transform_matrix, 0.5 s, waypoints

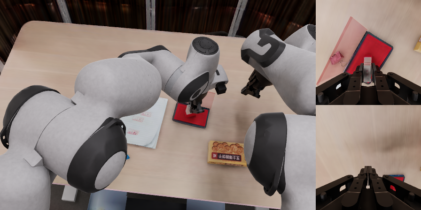R 631 -284 105, 5 30 -95, -99 17 0, 1. L 568 -104 68, 0 0 -100, -93 -36 -1, 15. Camera 51 -37 995, 48 5 -87, 10 -99 0
right matrix: -0.163 -0.985 0.053 0.631 -0.937 0.172 0.304 -0.284 -0.309 0.000 -0.951 0.105; gripper: 0.001
left matrix: 0.360 -0.933 0.004 0.568 -0.933 -0.360 0.005 -0.104 -0.003 -0.005 -1.000 0.068; gripper: 0.015

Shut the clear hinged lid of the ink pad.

right matrix: -0.164 -0.985 0.054 0.639 -0.937 0.172 0.305 -0.260 -0.309 0.000 -0.951 0.096; gripper: 0.000
left matrix: 0.360 -0.933 0.002 0.573 -0.933 -0.360 0.002 -0.056 -0.002 -0.002 -1.000 0.098; gripper: 0.000
